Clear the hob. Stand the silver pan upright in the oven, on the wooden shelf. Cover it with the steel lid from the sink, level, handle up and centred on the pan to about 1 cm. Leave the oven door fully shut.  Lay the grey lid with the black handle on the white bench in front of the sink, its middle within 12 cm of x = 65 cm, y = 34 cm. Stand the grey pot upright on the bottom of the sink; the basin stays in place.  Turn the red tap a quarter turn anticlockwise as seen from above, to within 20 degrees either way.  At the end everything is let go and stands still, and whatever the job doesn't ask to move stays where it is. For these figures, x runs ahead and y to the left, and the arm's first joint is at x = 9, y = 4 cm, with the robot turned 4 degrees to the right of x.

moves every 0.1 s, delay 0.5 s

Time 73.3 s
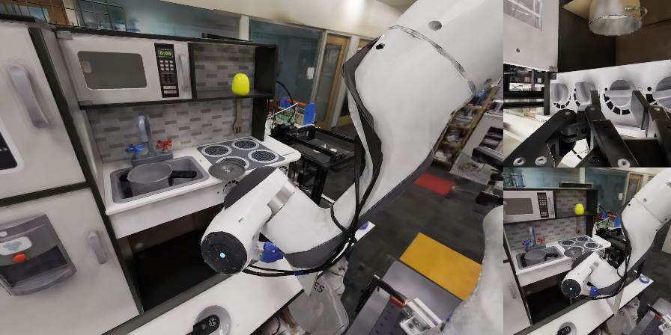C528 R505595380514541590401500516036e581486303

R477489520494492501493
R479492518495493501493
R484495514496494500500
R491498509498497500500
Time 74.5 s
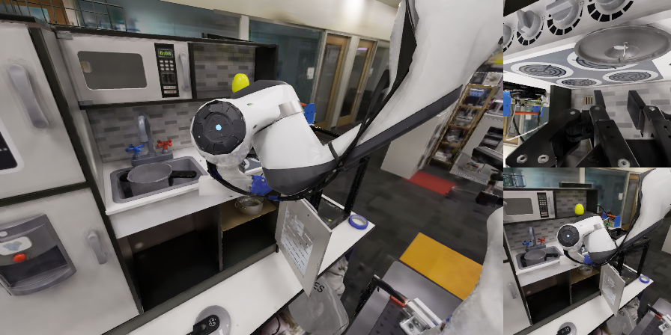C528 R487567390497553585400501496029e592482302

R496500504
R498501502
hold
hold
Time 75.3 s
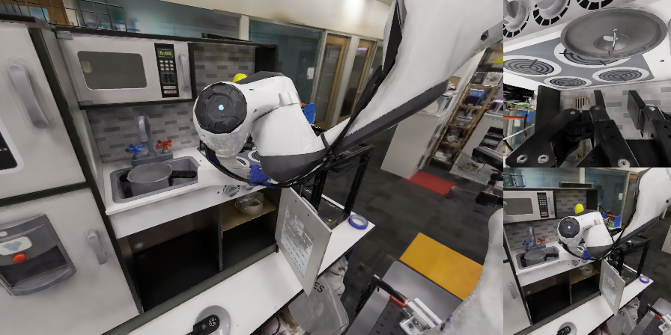C528 R484566393493556582400501491029e591483304

R498518508519500502500
R498513509518500502500
R499517508516500502500
R498519508510500502500
R498516506504499501500
R498506504
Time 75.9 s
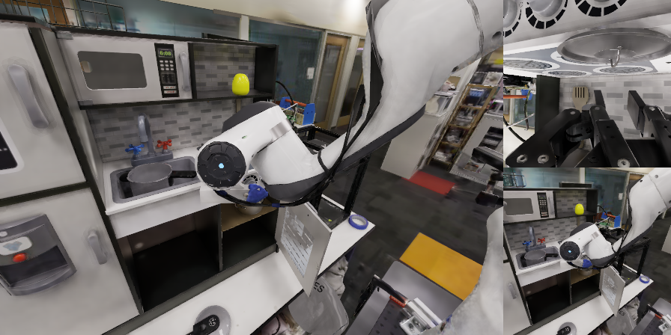C528 R483572396492538592400501491029e585485305

R500501502500499501471
R500500500500500501471
R500500500500500500475
R500500500500500500485
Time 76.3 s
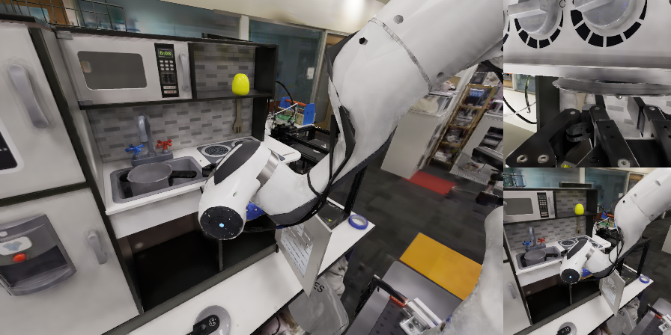C528 R483579399492521597400501492029e576489308

R500500500500500500495
hold
hold
hold
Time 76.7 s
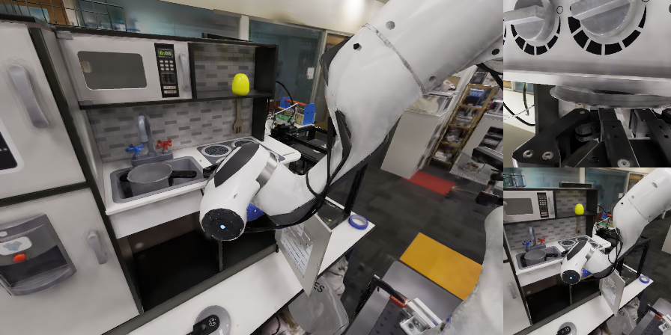C528 R483580400491521597400500491011e575490308

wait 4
R500487500
R500475500
R501478500
R501493499
R501505500
hold
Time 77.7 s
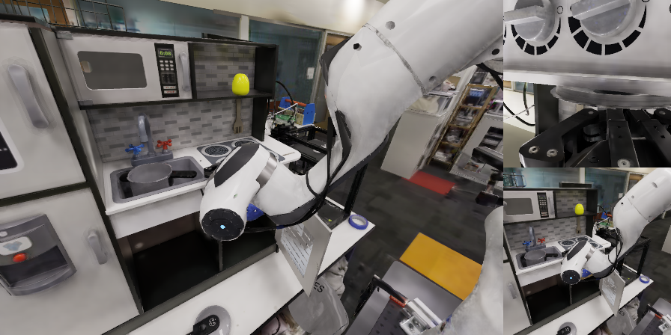C528 R483580400491521597400500491003e576489308

R499497500
hold
hold
hold
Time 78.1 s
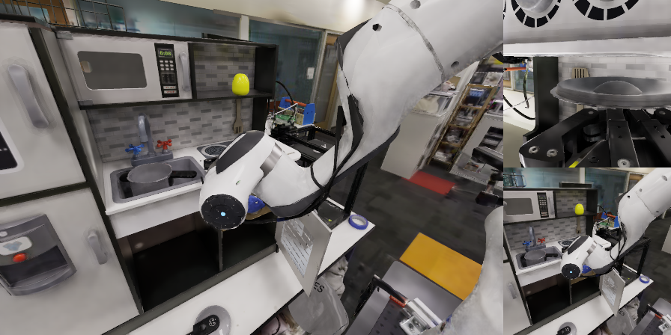C528 R483574400492521597400500491003e579487307

R511498490500503500497
R521496480500506500497
R528495472500507500497
R527495473500507500497
R527497477500507500497
R526496476500507500497
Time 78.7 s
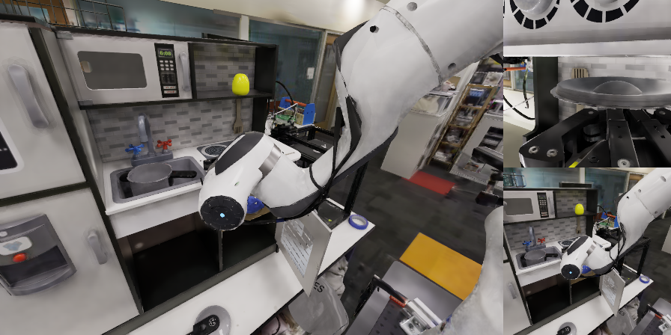C528 R483574400492521598400500492003e579487306

R526497474500507500497
R527498475499508500497
R524509479499507500497
R521518482500507500497
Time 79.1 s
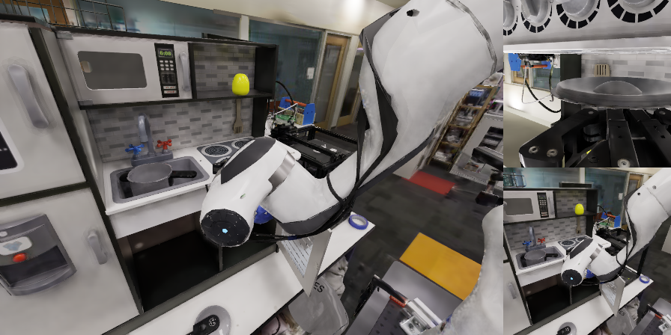C528 R494572390501520598400500501003e584485302

R514530490500505500497
R506535497500503500497
R500537503
R499535504500502501497
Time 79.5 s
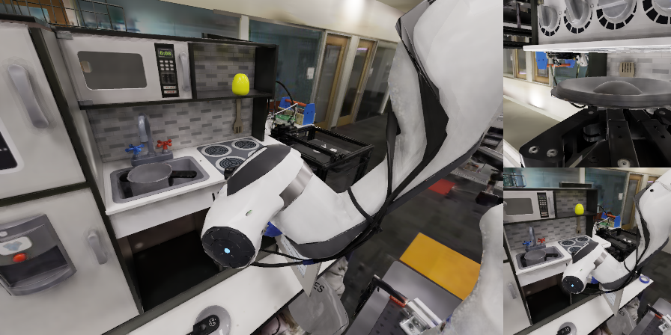C528 R504571380511521597401500511003e588483299

R498535504
R499535504
R499536504500501500497
R499536505
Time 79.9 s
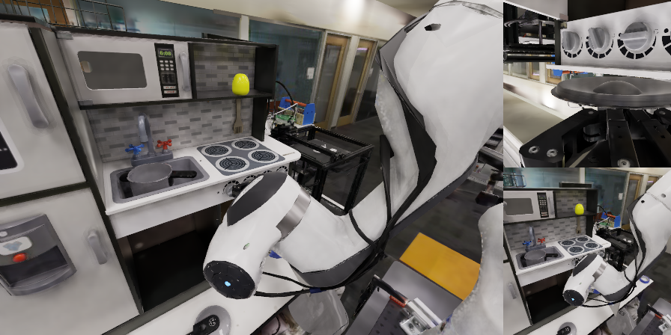C528 R510583376517521596401501517003e583485299

R498536505500502500497
R499536505
R499536504
R499536504500501501497
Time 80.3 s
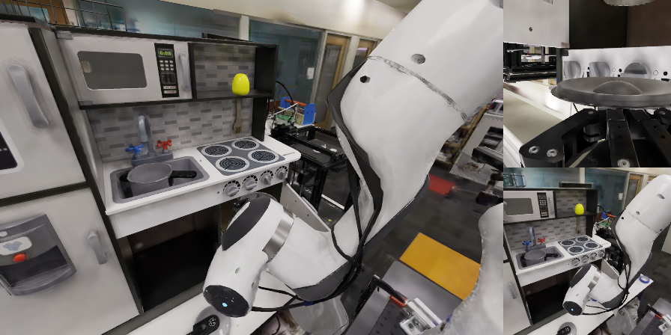C528 R510597377518521596402500519003e572490302

R499535509
R497533515
R497524525
R496517531500498500497
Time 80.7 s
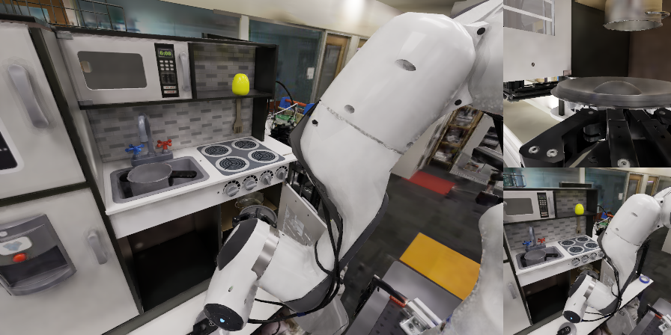C528 R510612379520521596402501520003e562498305

R495508535500497500497
R496505535500496500497
R495502535500497500497
R495502536499497500497
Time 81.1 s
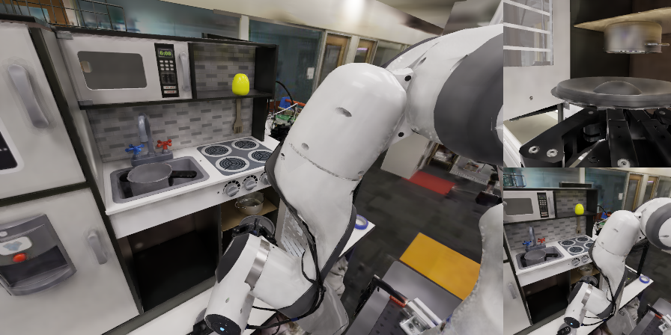C528 R510625383521521596402500521003e554506309

R495503536499497500497
R496503536500496500497
R496503535500496500497
R495503535500496500497
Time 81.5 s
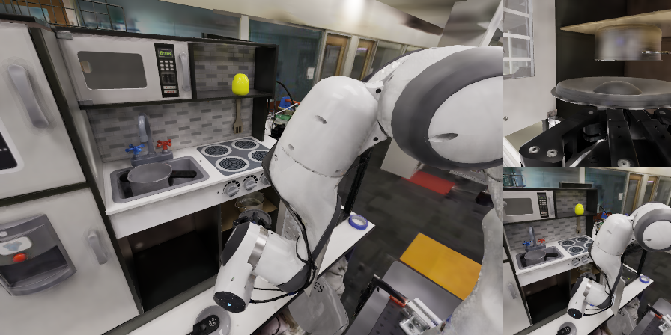C528 R508628397517520597401500517003e552510314

R495503533499497500497
R496503528499498500497
R496503522500498500497
R497502512
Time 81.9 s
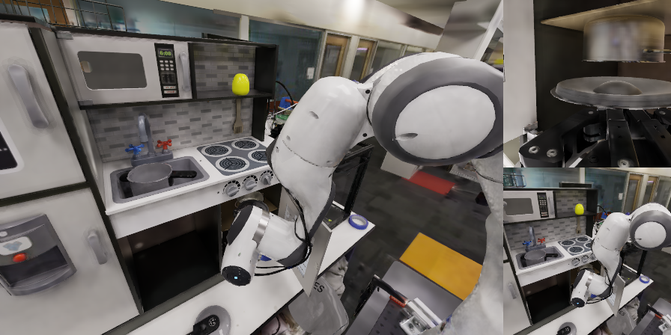C528 R507628411512520597401501512004e553511319

R499503510e503504511
R498502510500499501497e505502512
R499501513
R499503511
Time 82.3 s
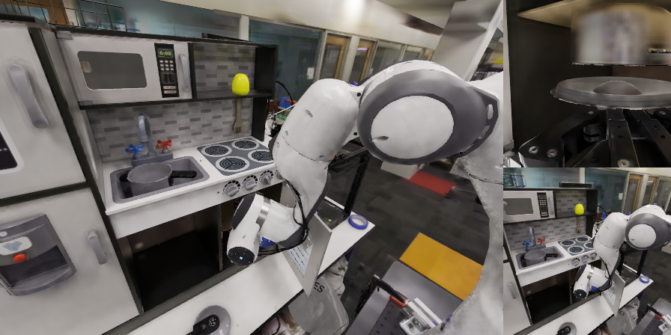C528 R506628423508521597400500509004e553513324

R497503507499499500497
R498502507
R500501509
R499501509500499500497
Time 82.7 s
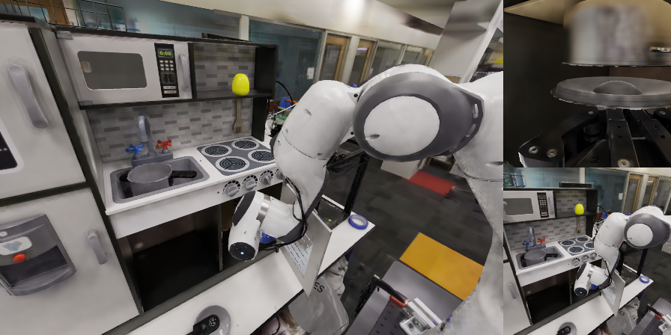C528 R505628428507520598400500507004e554515328

R498502505e504503509
R500503503e503502508
R501502502
hold
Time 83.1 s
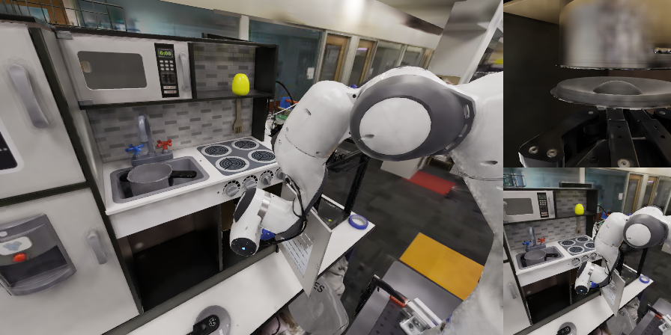C528 R505629431506521598400500506004e554515330

R499501499
hold
hold
hold
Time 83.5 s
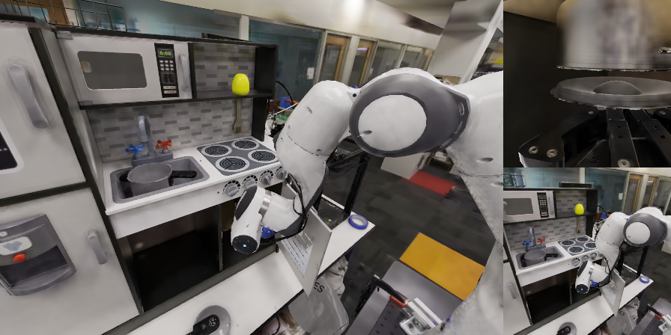C528 R505629433505521598400500505004e556516332

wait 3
R500503503
R500505506
R500506507
R499505506
R499505503
R499506501e504504510
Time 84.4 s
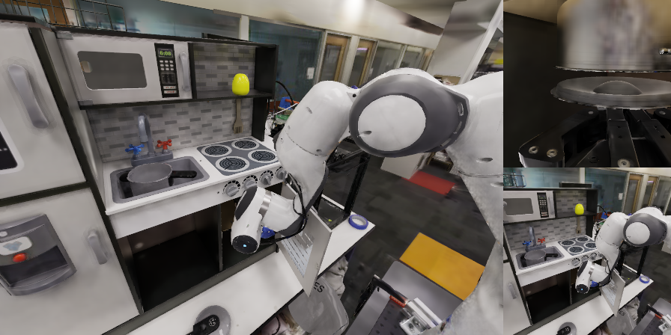C528 R504629433505521598400500505004e555516332

R500506500e505504511
R501502501500500500523
R500502501500500500523
R499501499500500500520
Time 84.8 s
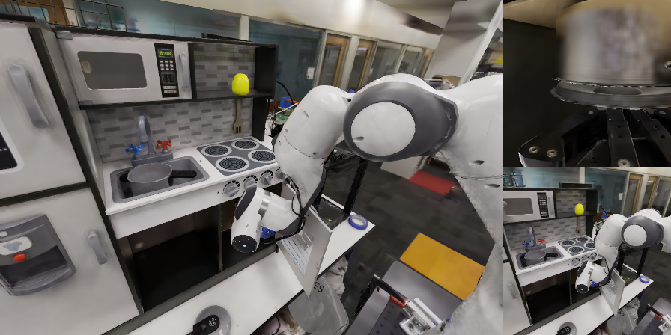C528 R505631435506521598400500506004e555518333

R499500500500500500511
hold
hold
hold
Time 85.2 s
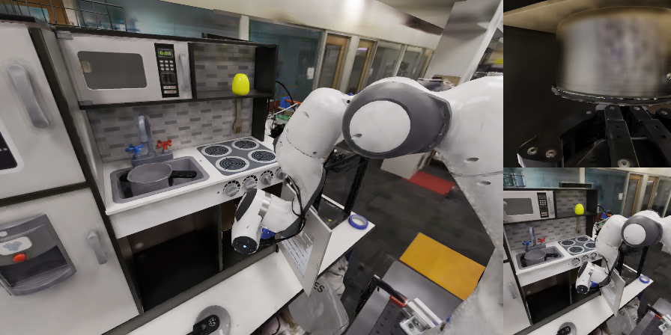C528 R505633435506521598400500506011e556519336

hold
hold
hold
hold
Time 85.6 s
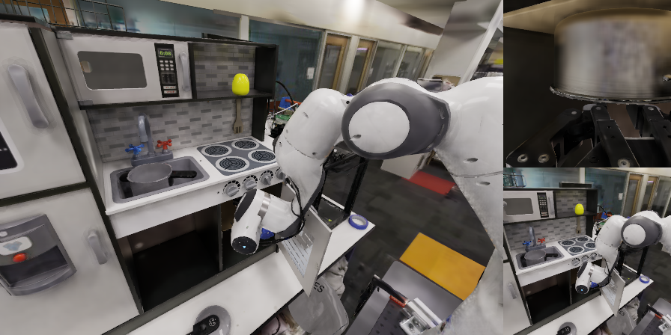C528 R504633435505521598400500506027e556519336

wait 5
R499493488
R499485476
R499485465498500500500
R499491463497500500500
R500498466496500500500
R500497467496500500500e508487493
R499496465495500500500e509486493
R500495465495501500500
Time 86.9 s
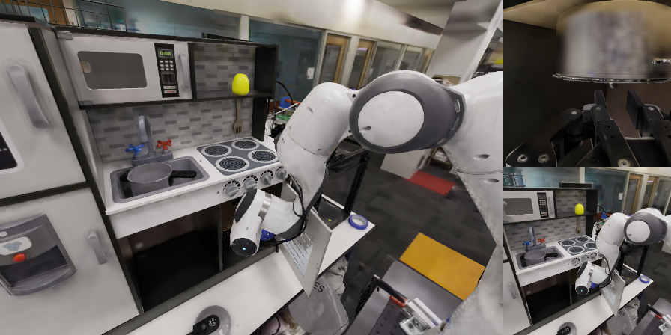C528 R504630429505522597400500505027e557515333

R500497466495501500495
R499497465496500500495
R499497465496500500495
R500497466496501500500
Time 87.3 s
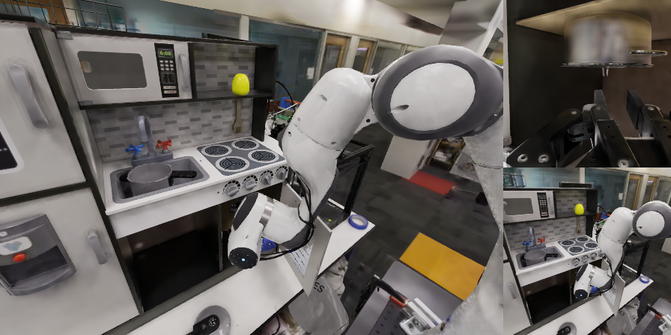C528 R503628414504528596400500504027e559509328

R499496466495501500500
R499495465495501500500
R505491467492501501500
R509488469490501501500
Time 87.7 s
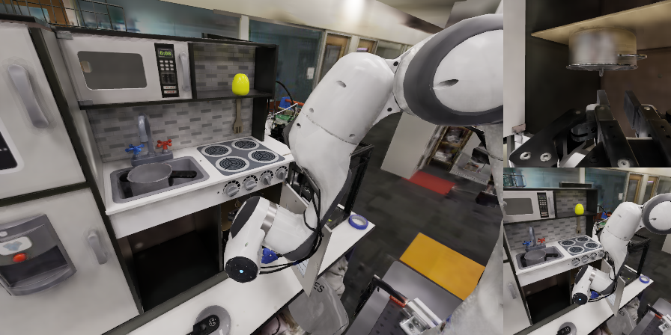C528 R502626400504534594400500505021e562503324

R516482476487502501493
R520480481486503501493
R523478488485503501491
R525477492485503502500
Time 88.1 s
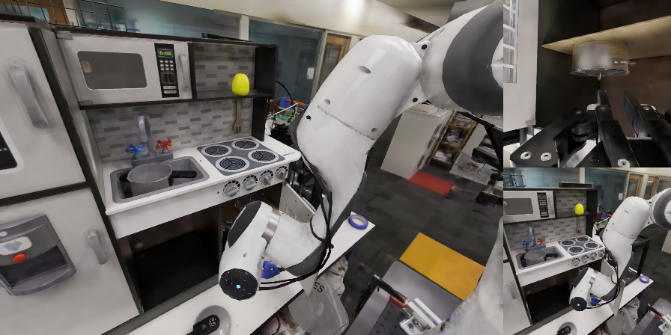C528 R502625386505541591400500505020e566498318

R525476494484503502492
R525476493484503501500
R527479494484503501495
R529482495485503502500
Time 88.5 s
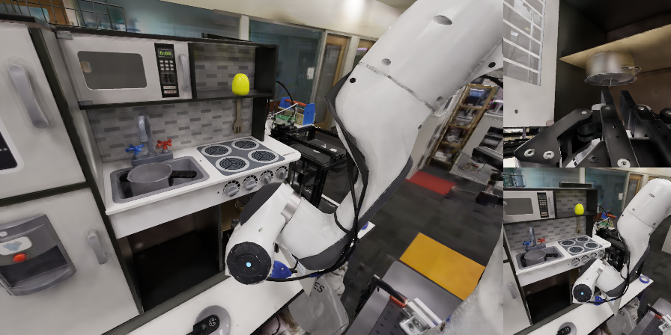C528 R508617376507557582400500508013e579489311

R531487498486502502500
R532489499487502502500
R533495500488502502500
R533497502489501502500
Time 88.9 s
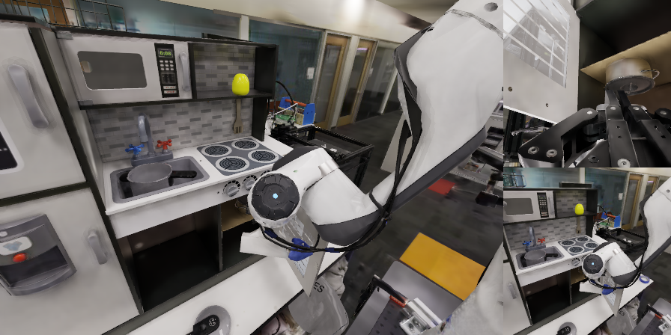C528 R519607374509573568401500513005e596481301

R534500503490500502490
R533500504490501503498
R533500503490501503498
R532499503490500502500
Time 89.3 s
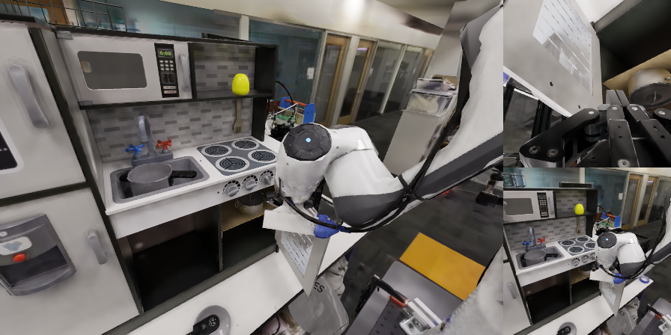C528 R532602373509585552401501516003e609479292

R532500503491500502500
R532500503491501502500
R518501501494501502500
R511508501496500501500
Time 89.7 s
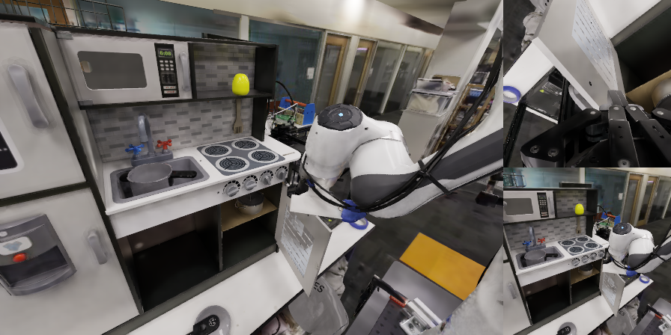C528 R546602375508591540402501518001e619480288

R509515500497500501500
R512518502496501501500
R506514504
R500512502
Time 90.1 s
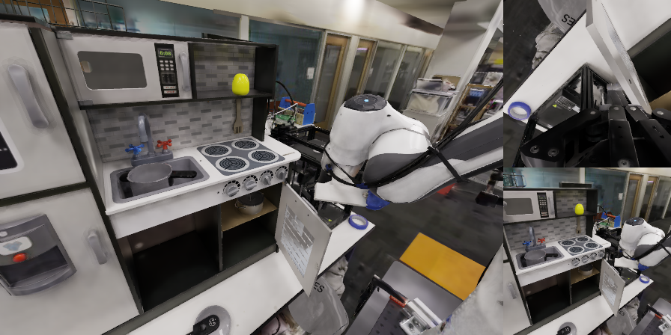C528 R560602377506596529402500519001e627481286

R498512501
R499509501
R499507502
R499507502
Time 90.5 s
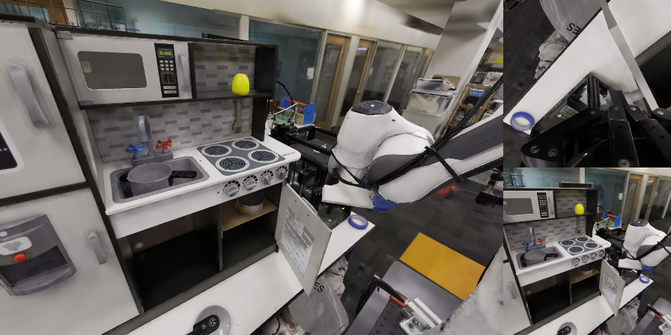C528 R564607377505597524402500519001e627481287

R500509502
R500508502
R499505502
R499502501
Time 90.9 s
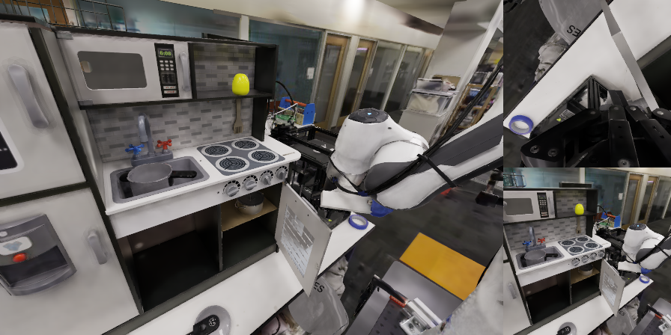C528 R564611377505597523402501519001e624480290

hold
hold
R491500498
R484500496
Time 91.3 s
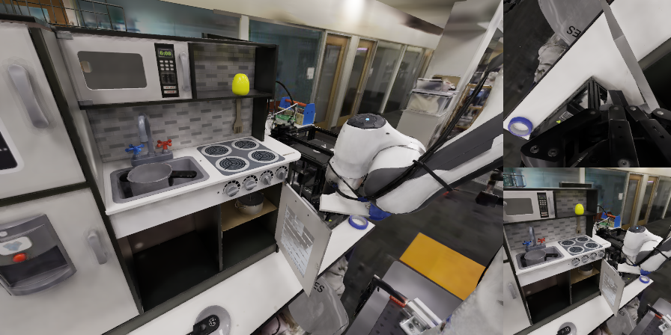C528 R564614377505597523402501519001e622480292

R473500492502499500500
R469501491503498499500
R465501491505496499500
R465501493506496499500
R464501496506497500500
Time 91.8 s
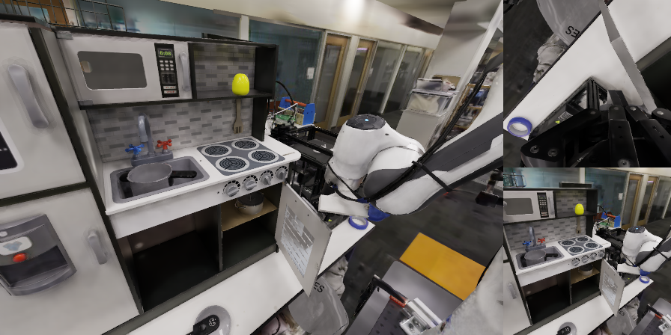C528 R562614376505597524402500519001e621480293

R464501497506497499500
R463500500506496499500
R463500502506496499500
R464501505507496500500
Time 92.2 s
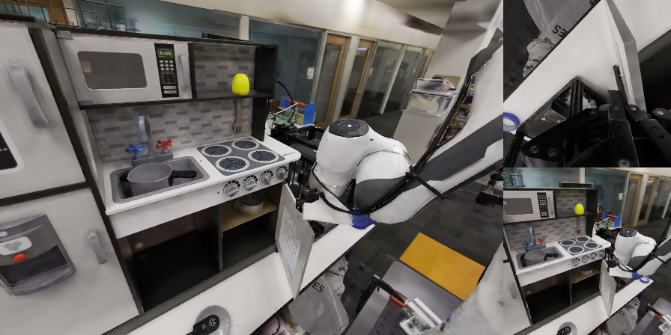C528 R550614373505596529401500514001e616479295

R464502507507496499500
R464504509508496500500
R464505511508496500500
R466506514509496500500
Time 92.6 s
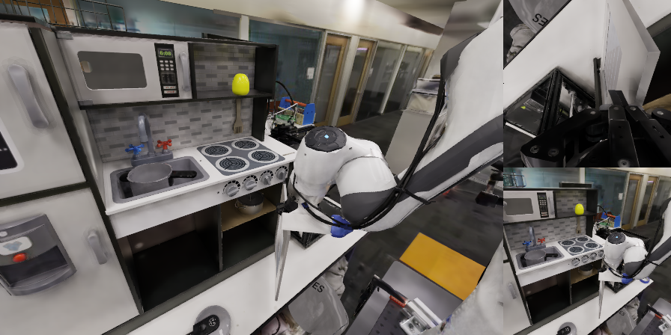C528 R535614371503593537400500508001e608479299

R467507516510496500500
R466506518511496500500
R468507519511496501500
R470506521510496501500
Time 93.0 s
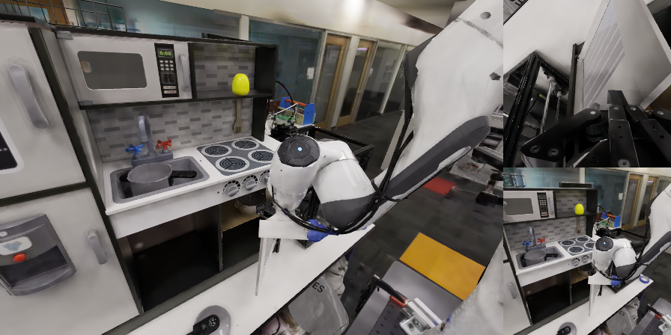C528 R521615374501588547400500501001e598481304

R473506521509496501500
R485504513506498501500
R488503511505499501500
R489501512505498501500
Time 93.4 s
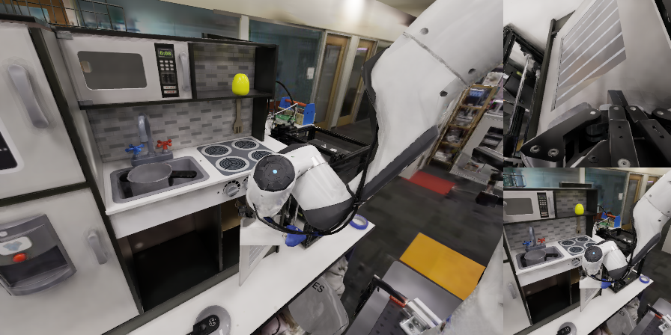C528 R508617380498581559400501495001e588485311

R490502510503499500500
R492504509503499500500
R493501509503499500500
R491501510503499501500
